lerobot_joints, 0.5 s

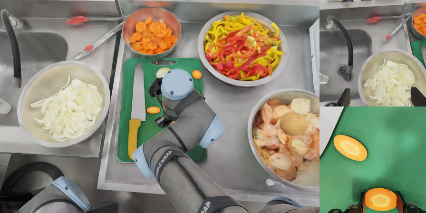R joints -50 -99 -132 -39 90 3, 403 -111 17, 1 0 -100, 60 -80 0, 47. L joints -45 -52 -111 -86 70 43, 372 334 417, 48 -1 -88, -3 -100 0, 88. Camera 171 -107 808, 33 6 -94, 8 -100 -4
{"right_j1.pos": -49.7, "right_j2.pos": -99.3, "right_j3.pos": -131.7, "right_j4.pos": -38.8, "right_j5.pos": 90.2, "right_j6.pos": 3.2, "right_grip.pos": 54, "left_j1.pos": -45.0, "left_j2.pos": -52.4, "left_j3.pos": -111.1, "left_j4.pos": -85.8, "left_j5.pos": 69.9, "left_j6.pos": 42.6, "left_grip.pos": 100}

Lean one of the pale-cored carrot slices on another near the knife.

{"right_j1.pos": -49.7, "right_j2.pos": -97.3, "right_j3.pos": -131.0, "right_j4.pos": -41.7, "right_j5.pos": 90.2, "right_j6.pos": 3.2, "right_grip.pos": 24, "left_j1.pos": -45.0, "left_j2.pos": -52.4, "left_j3.pos": -111.1, "left_j4.pos": -85.8, "left_j5.pos": 69.9, "left_j6.pos": 42.6, "left_grip.pos": 100}
